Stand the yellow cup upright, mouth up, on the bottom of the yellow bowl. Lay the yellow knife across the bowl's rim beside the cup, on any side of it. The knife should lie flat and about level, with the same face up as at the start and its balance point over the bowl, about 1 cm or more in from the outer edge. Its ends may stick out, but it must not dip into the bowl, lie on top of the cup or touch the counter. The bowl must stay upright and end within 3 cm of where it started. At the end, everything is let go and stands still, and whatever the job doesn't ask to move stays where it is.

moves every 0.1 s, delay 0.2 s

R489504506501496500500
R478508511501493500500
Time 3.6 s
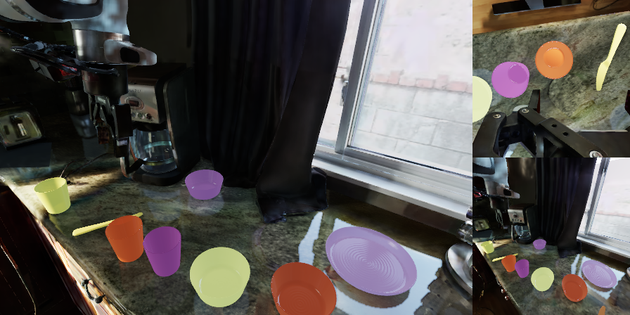C527 R439562369491599488431502572088e390474272

R467513517502489499500
R460517522503487499500
R457518523504486500500
R457518522504485500500
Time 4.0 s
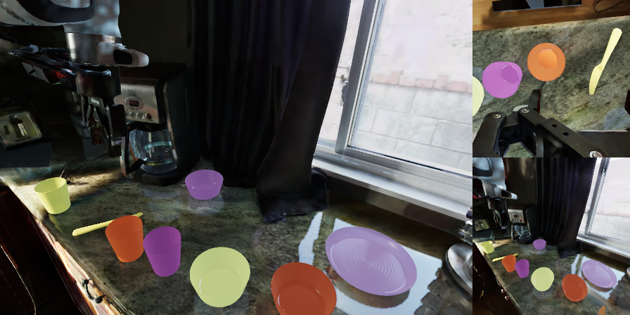C527 R432564373493599488425503566088e390474273

R459518522504485501500
R459518522504485501500
R470514516503489501500
R470514517503489501500
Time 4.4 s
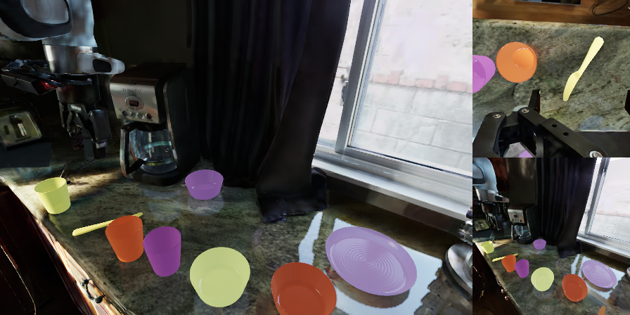C527 R419569379495599489416502554088e390474274

R468514518504488501500
R462516521504487501500
R469513516503490501500
R468513517503489501500
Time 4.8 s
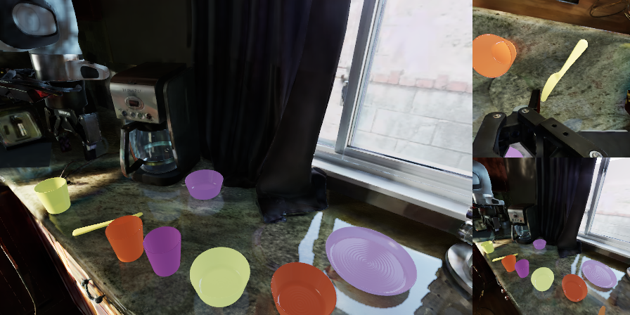C527 R409573384497600491410501545088e390474276

R467514519503488501500
R462516521504487501500
R470513517503489501500
R469514518503489501500
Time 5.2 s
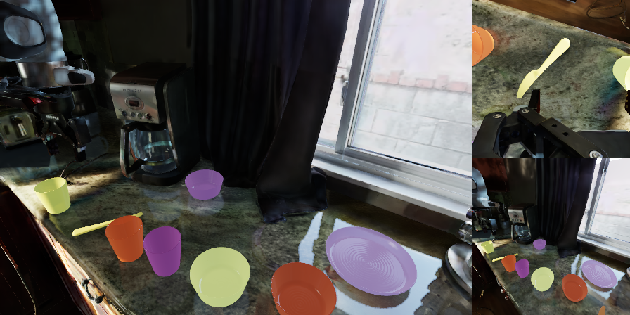C527 R399577388498600493406501534088e390474279

R469515519503488500500
R465518522503486500500
R472514518502489500500
R473516520502488499500
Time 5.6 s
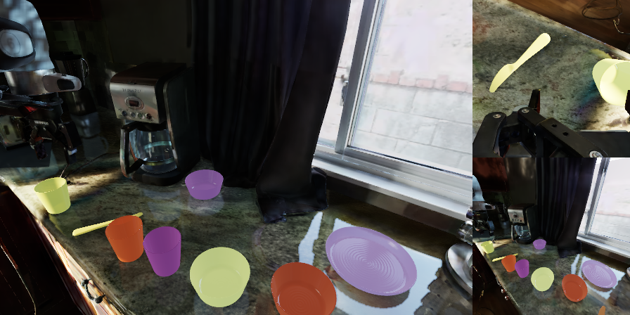C527 R390581392498600495403499526088e391475282

R476516521503488498500
R477517522503488498500
R478516520502489499500
R485511516501491499500
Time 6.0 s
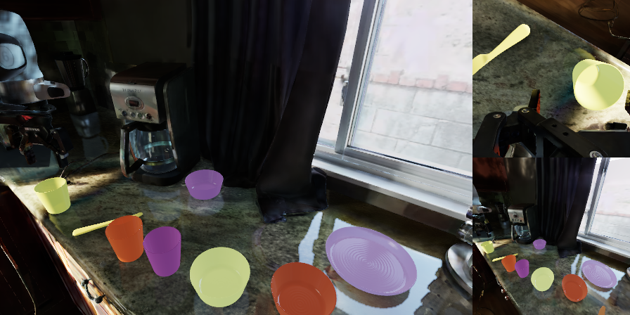C527 R381586396498600497401499515088e392475287

R490511514502492499500
R494510512502493499500
R495510511502494499500
R495509509502494499500
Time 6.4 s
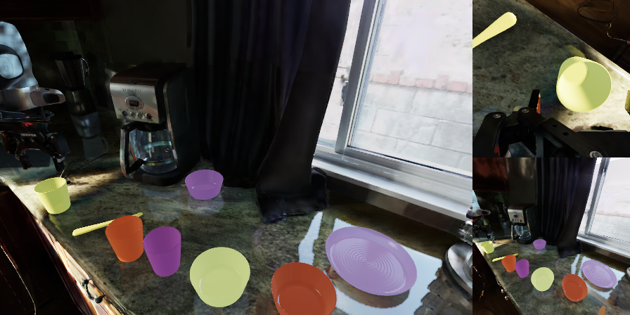C527 R376591399499600498400499508088e393476292

R495509509502494498500
R496508508502494498500
R496508508501495498500
R496508507501495499500
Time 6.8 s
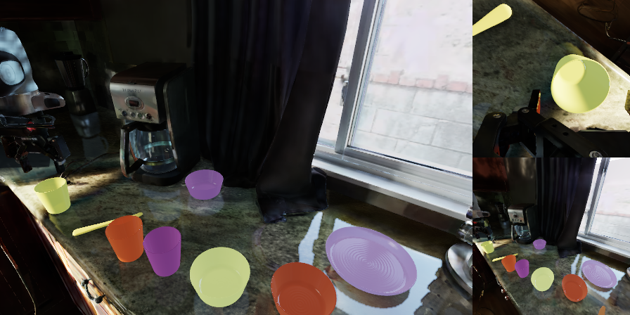C527 R374594400499600498400499504088e393477294

R498505507501496499500
R499502507502497499500
R500500506502497499500
R500499506502497499500
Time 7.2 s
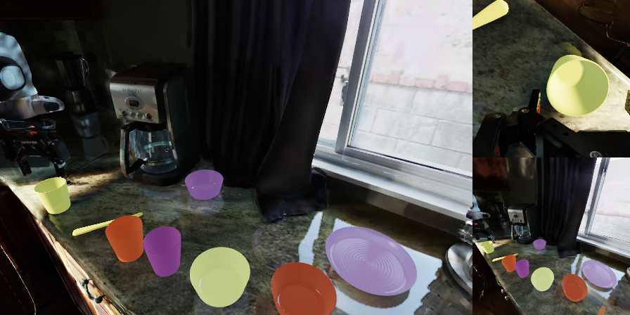C527 R373596400499600498400499501088e394477296

R500499505501498499500
R500499505
R500499504
R500499504
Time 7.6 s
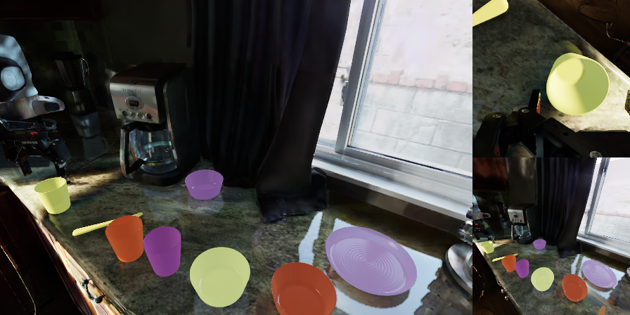C527 R373596401499600499400499501088e394477297

R500500502
hold
hold
hold
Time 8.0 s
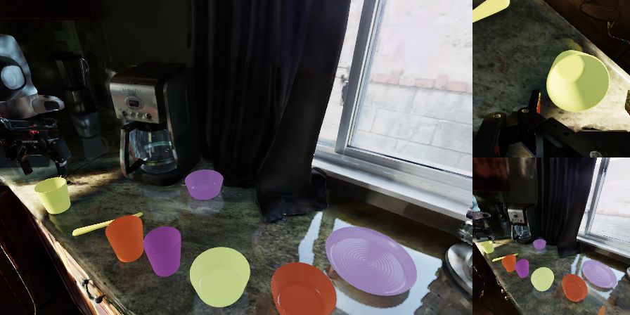C527 R373596402500600500400500499088e394477297

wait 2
R500507500
R500514500
R500520499
R500523498
R500518497
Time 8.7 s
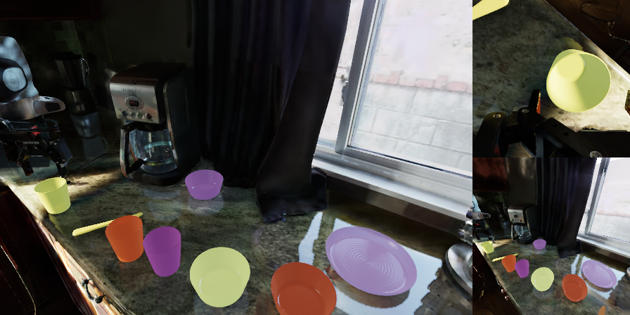C527 R373598403500600500400500498088e395478299

R501516496
R501513496
R502512496
R502510495
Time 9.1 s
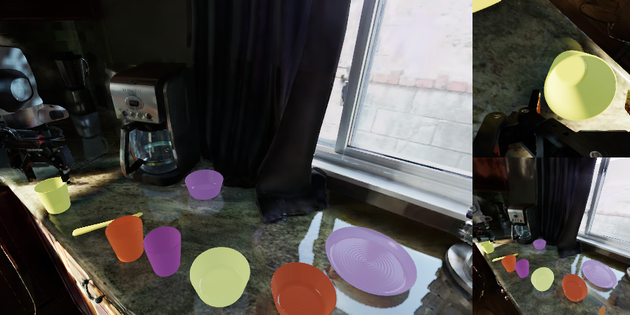C527 R372603403499600499400499497088e396479302

R502510495
R502511495
R502512495
R503510495
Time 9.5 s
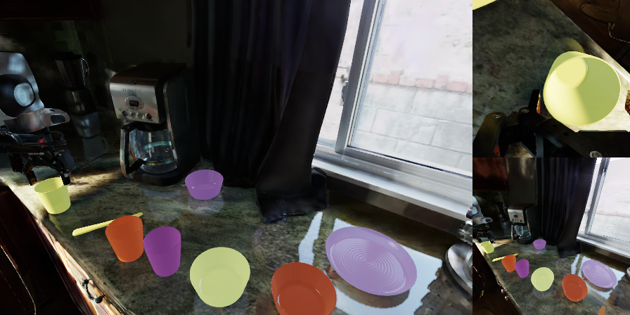C527 R372606403499600499400499497088e396479304

R503507495
R503504495
R503502495
R503501495
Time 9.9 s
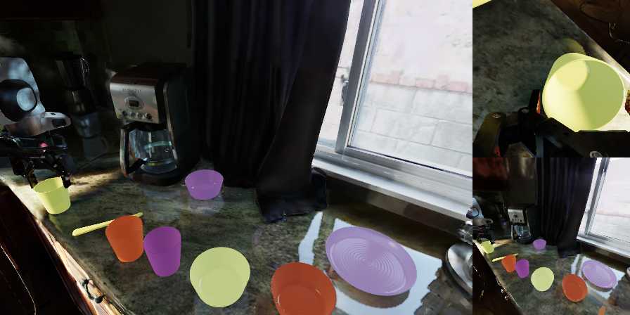C527 R372608403499600499400499497088e397480305

R503501495
R503500496
R503499497
R502497498
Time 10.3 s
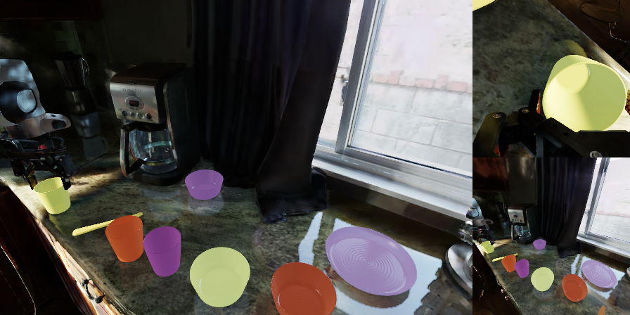C527 R372609402499600499400499499088e397480305

R501497499
R500497499
R500498499
hold
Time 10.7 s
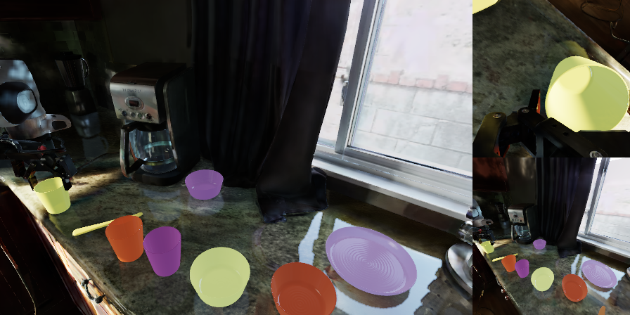C527 R373609402499600499400499500088e397480305

hold
hold
R500501500500499500460
R500500500500499500460
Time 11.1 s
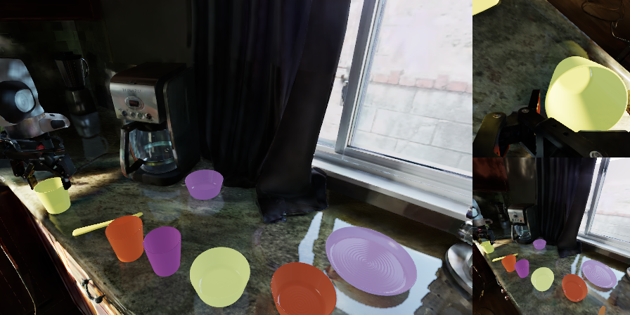C527 R373608402500600500400500500088e396479304

R500500500500499500460
R500500500500499500460
R500500500500499500460
R500500500500499500460
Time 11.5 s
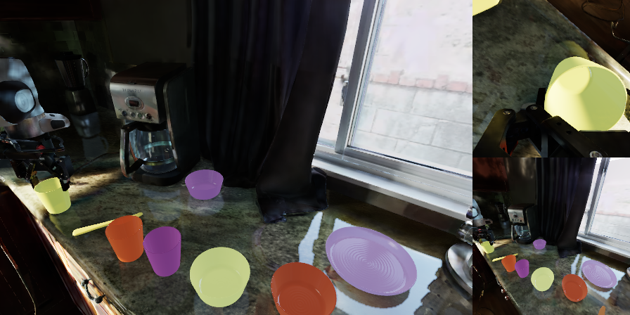C527 R373608402500600500400500500077e396479304

hold
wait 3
R500488500
R500475500
R504455498
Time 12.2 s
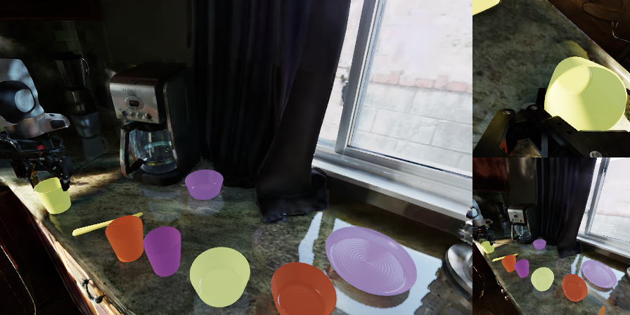C527 R373608402500600500400500499077e396479303

R506438495
R519431487
R531431480
R539450475499501502490
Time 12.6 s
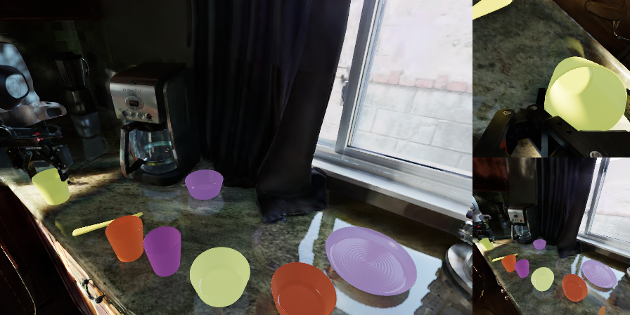C527 R375598402502600501400502498077e394477297

R542469473499501503490
R540486471498501503490
R528496476498501503490
R527499476498501503490
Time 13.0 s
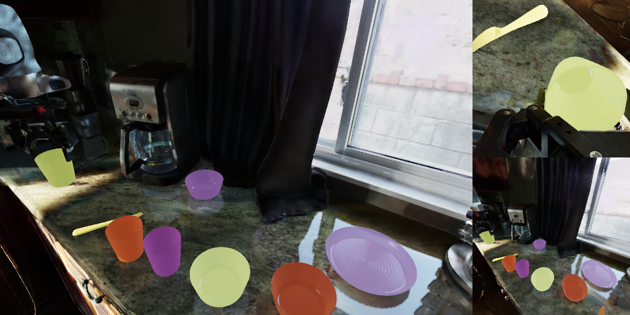C527 R387582397503600502400503498077e391475284

R528499476498501503490
R533498474499501503490
R526497479499501504490
R527497478499501504490
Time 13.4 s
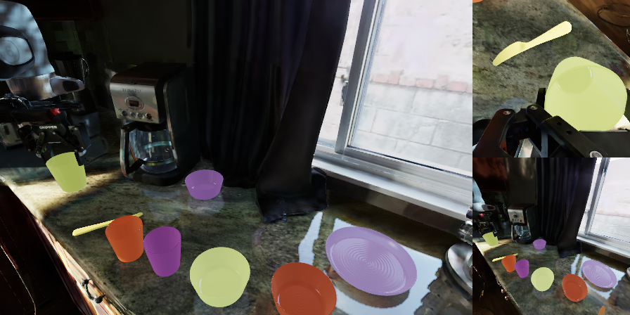C527 R398583391503600501400503498077e390474278

R528497478499501504490
R533498475499501503490
R526498480499501503490
R527497479500501503490
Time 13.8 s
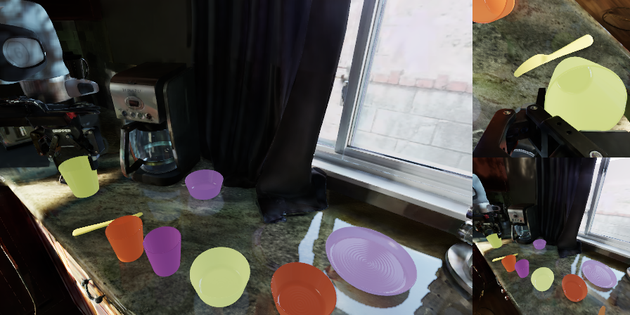C527 R410582385503600500400503498077e390474274

R529497478
R534497476
R527497481
R529497480
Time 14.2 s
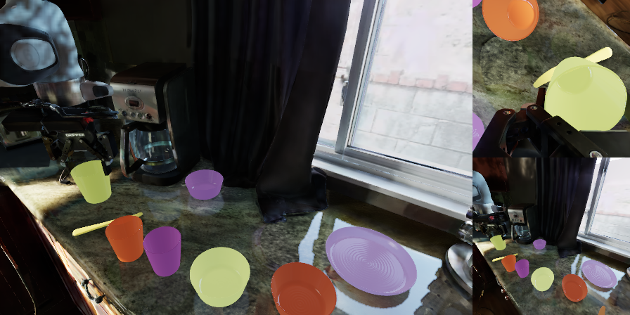C527 R419582380502600500400502499077e390474271

R531498480
R536498477
R530498481
R532497480
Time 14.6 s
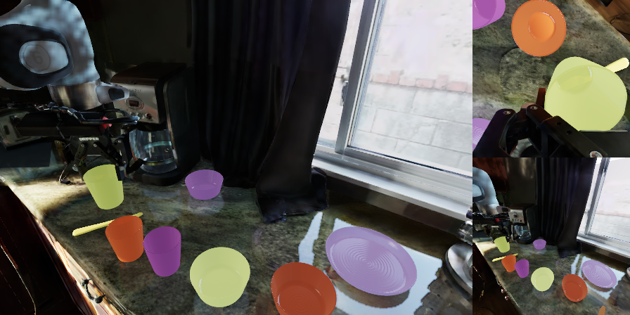C527 R429582375501600501400501499077e389475268

R535497479
R540497477
R533498481
R534498480
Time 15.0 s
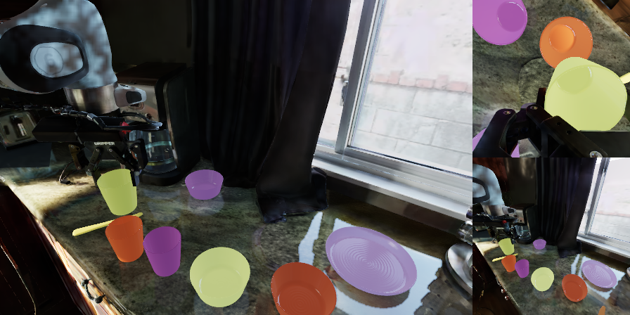C527 R439582369500600501400500499077e390475267

R535498480
R540498477
R533498482
R535498482
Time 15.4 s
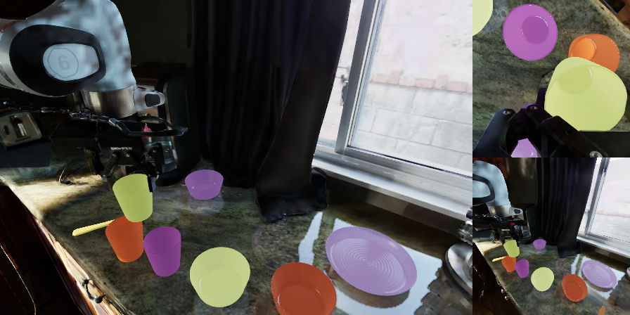C527 R451582363500600501400500499077e391475267

R537498482
R543498481
R537498486
R540498487
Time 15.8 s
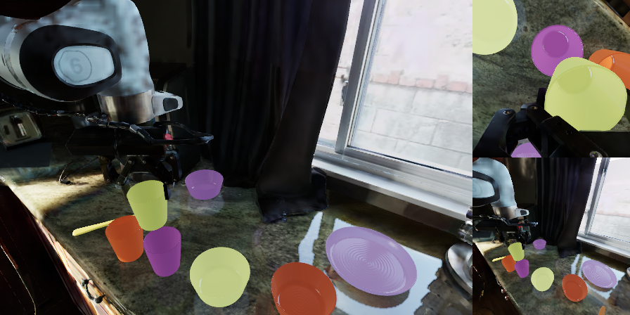C527 R459582357500600501400500499077e391475266

R543499487
R548499485
R541500489
R543504488
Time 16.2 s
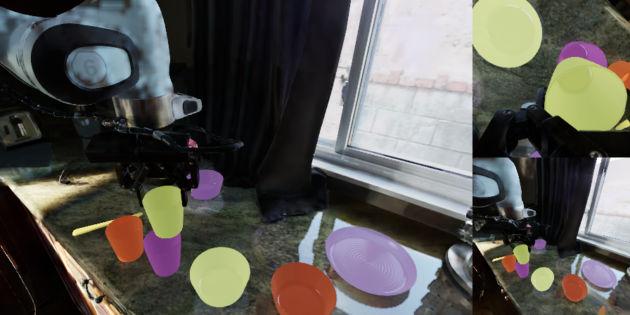C527 R469582351500600502400500499077e393475267

R544507487
R549510485
R541509489
R538519492
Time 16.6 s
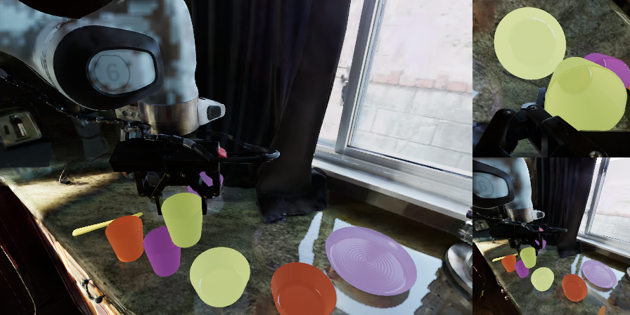C527 R479582346500600502400500499077e396474269

R535528494
R528525497
R522527499
R517527501
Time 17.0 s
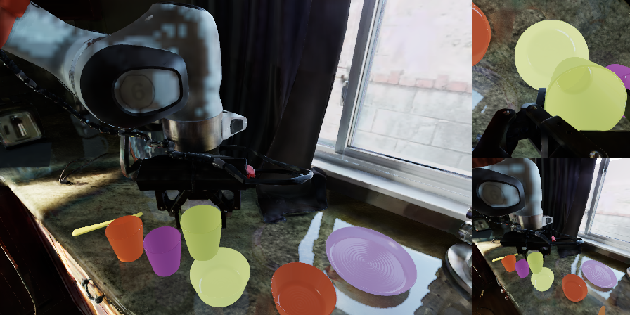C527 R488587342500600501400500499077e401474273

R514529503
R511530502
R509524502
R507522501
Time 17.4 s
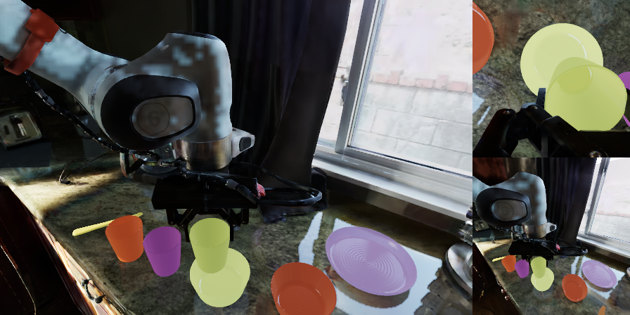C527 R491596342500600500400500499077e405475278

R507519502
R506518502
R506516502
R506515502
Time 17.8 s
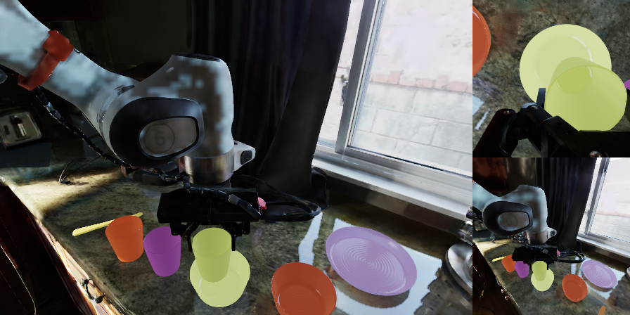C527 R491601342501600499400501498077e408475281

R506515502
R505514502
R505515502
R505513503
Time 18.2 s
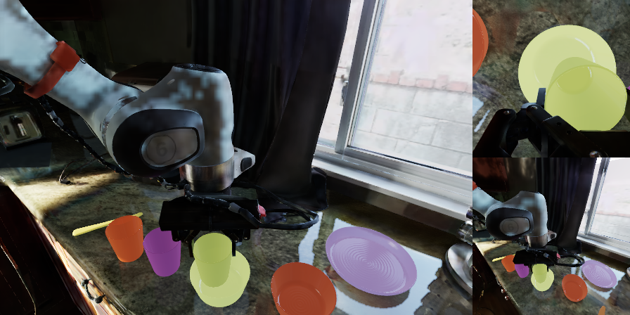C527 R491604342501600499400501498077e409476282

R505510503
R505507503
R505505503
R505504503
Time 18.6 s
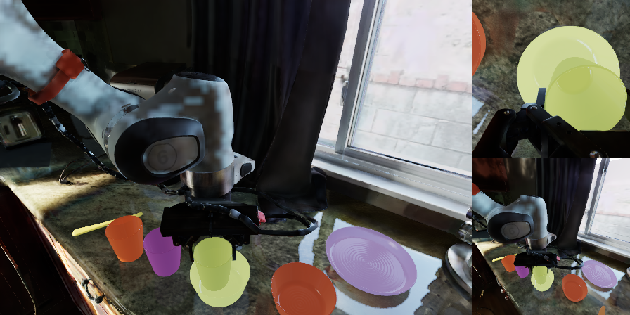C527 R491606341501600499400501498077e410476284

R504504502
R504503502
R503501502
R503500503
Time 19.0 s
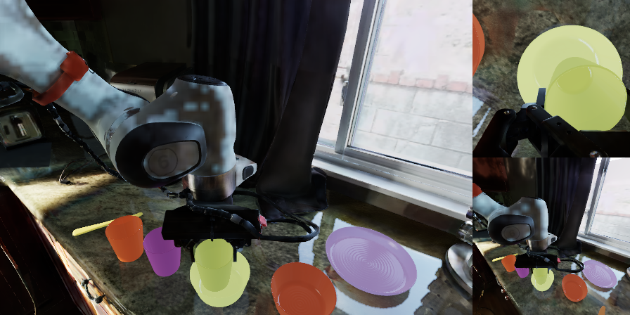C527 R492608341500600500400500499077e411476284

R501500502
hold
hold
hold
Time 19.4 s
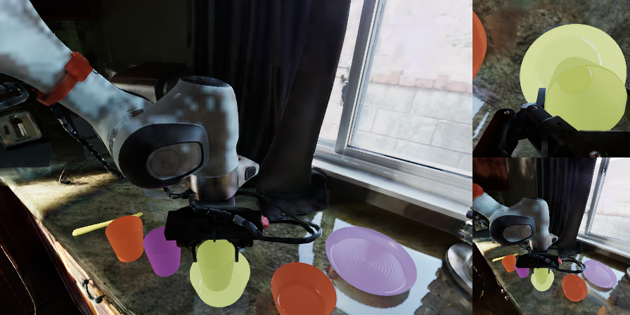C527 R493608342500600501400500499077e412476285

hold
hold
R499500500499500500514
R499500500499500500511
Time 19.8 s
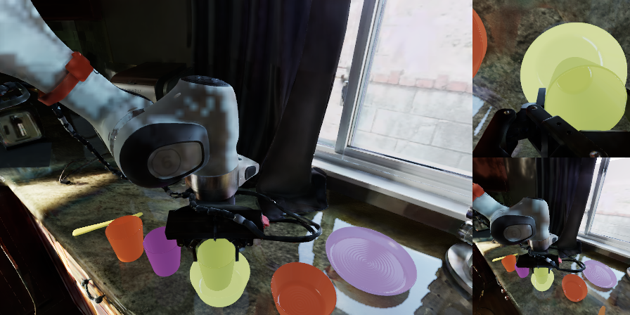C527 R493608342500600500400500499077e412476285

R499500499499500500511
R500500499499500500505
hold
hold
